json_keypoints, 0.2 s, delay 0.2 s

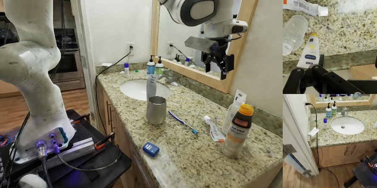R 540 -422 211, 26 -10 -96, 50 86 5, 87. Camera -96 -579 392, 66 61 -43, 68 -73 2
{"arm": {"points": [508.2, -410.0, 326.5, 512.8, -468.0, 208.6, 566.9, -375.3, 214.1]}}

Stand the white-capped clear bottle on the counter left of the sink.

{"arm": {"points": [465.4, -517.6, 306.0, 462.6, -579.3, 189.9, 519.7, -488.4, 189.9]}}
